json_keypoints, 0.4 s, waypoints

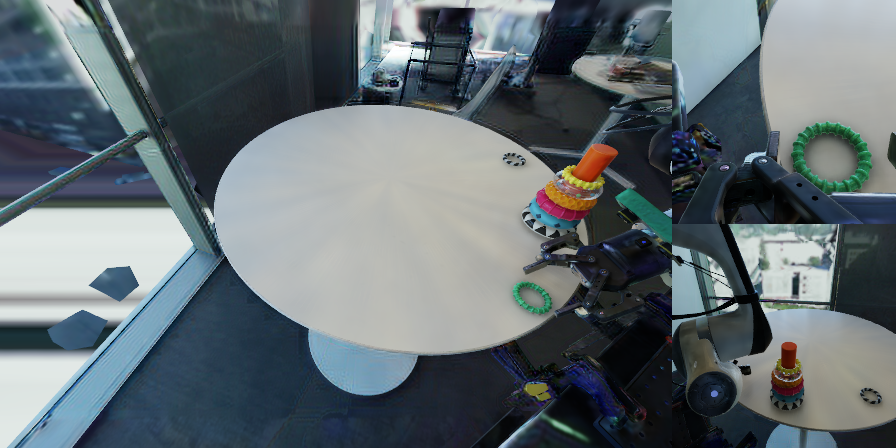R 319 58 27, 30 78 -56, 94 -35 1, 81. Camera 279 494 462, 60 -34 -72, -50 -87 0
{"arm": {"points": [283.9, -35.5, 94.3, 272.3, 75.1, 26.8, 366.6, 39.9, 27.9]}}

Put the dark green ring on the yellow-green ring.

{"arm": {"points": [288.0, -32.0, 80.5, 273.7, 77.7, 11.9, 368.6, 43.7, 11.9]}}
